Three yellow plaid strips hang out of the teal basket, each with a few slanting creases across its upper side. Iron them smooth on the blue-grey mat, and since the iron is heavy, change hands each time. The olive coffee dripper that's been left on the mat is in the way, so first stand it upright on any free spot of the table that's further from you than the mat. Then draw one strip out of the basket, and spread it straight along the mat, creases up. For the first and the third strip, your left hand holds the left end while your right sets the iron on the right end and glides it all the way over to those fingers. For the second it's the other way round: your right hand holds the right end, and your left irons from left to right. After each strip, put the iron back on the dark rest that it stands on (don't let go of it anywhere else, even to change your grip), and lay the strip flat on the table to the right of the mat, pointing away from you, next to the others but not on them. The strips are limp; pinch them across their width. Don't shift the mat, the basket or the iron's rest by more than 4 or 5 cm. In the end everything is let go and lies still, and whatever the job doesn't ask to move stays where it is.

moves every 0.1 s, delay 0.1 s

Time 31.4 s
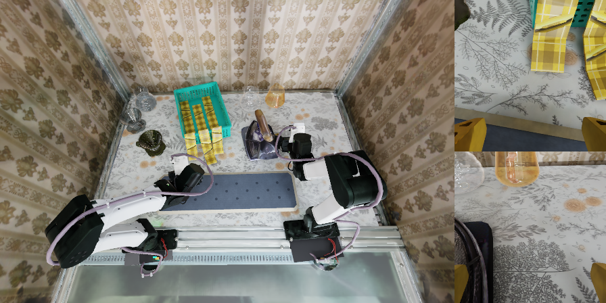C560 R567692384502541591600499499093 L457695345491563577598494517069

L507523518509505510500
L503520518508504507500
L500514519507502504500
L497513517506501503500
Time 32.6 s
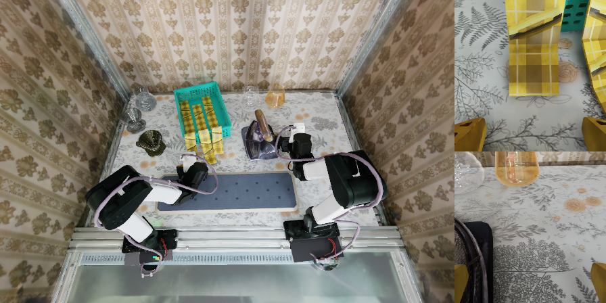C560 R567692384502541591600499499093 L459705356490556583599499513069

L497512500499502502500
L498509499
L497510498
L497510498499501503500
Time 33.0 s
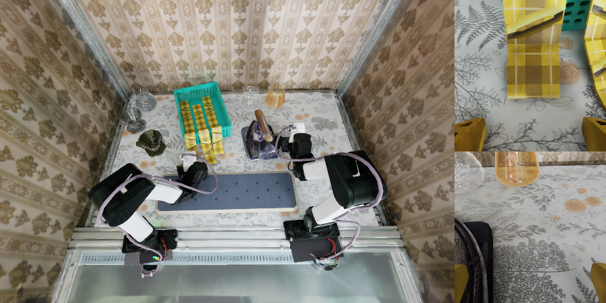C560 R567692384502541591600499499093 L459706357491555583599499512069

L496510498499501503500
L496509497499501503500
L496508497
L496508496
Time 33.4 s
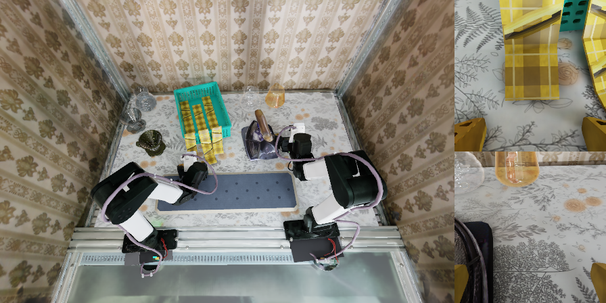C560 R567692384502541591600499499093 L460706357491554584599499511069

L496508496497500502500
L496507495497500502500
L496507495497500502500
L496507497497499502500
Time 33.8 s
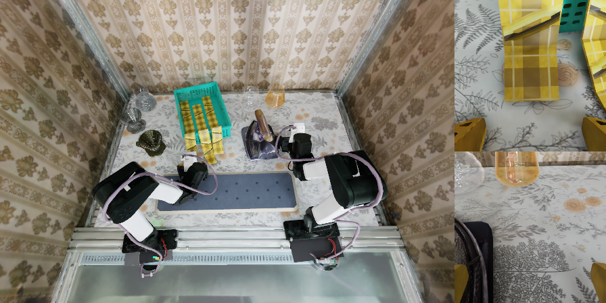C560 R567692384502541591600499499093 L460706358491553584599499511069

L496506500497499502500
L495504506497498502505
L494502511497497502505
L496501514497498501500
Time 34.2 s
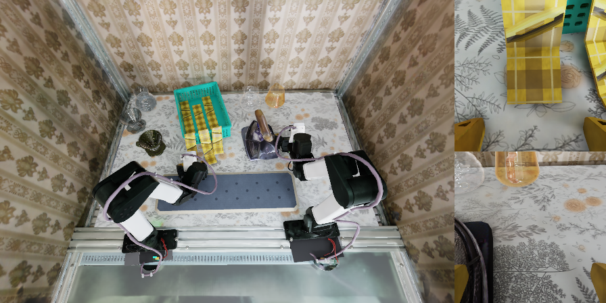C560 R567692384502541591600499499093 L458706359489553584599500513073

L499501514497499501500
L501501512497500501500
L503501511
L504501510497501501500
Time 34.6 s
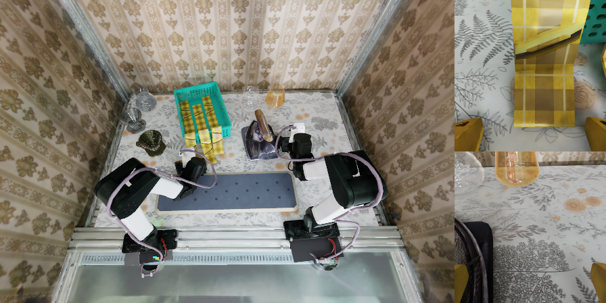C560 R567692384502541591600499499093 L457706363487554583599500515073

L504501510498502501500
L505501509498502501500
L505501508498502501500
L506501508498502501500
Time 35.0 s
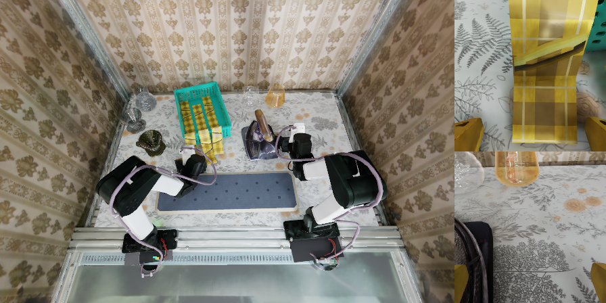C560 R567692384502541591600499499093 L457706365487554583599500516073

L505501506498502501500
L505501504498502501500
L505501503498502501500
L505501503498502501500
